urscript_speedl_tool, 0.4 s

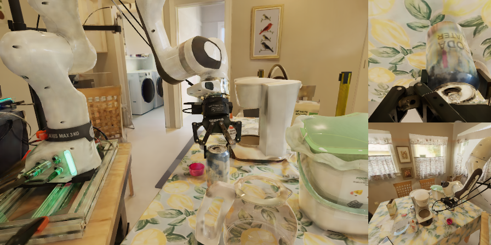R 83 252 538, -3 89 -45, 100 0 -6, 64. Camera 383, -1 27 96, 100 4 0

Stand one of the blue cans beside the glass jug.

speedl(in_tool([0.016, -0.001, 0.036, 0.00, 0.00, 0.00]), a=5)
rq_move(70)
